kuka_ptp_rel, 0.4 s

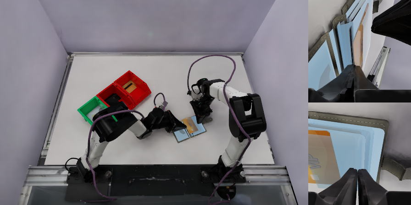R joints 11 105 67 -54 -11 -10, 265 -222 30, -7 18 -98, 37 -91 -20, 0. L joints -53 124 49 52 17 -84, 238 -142 27, 31 -88 -37, 14 -34 93, 1. Camera -166 12 948, 51 0 -86, 0 -100 0

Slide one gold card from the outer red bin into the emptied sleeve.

R: PTP_REL {A1 -0.14, A2 0.02, A3 0.03, A4 -0.03, A5 0.01, A6 -0.14}
L: PTP_REL {A1 -0.33, A2 1.35, A3 2.32, A4 -0.93, A5 -0.32, A6 -0.15}
L: GRIP(0.0)
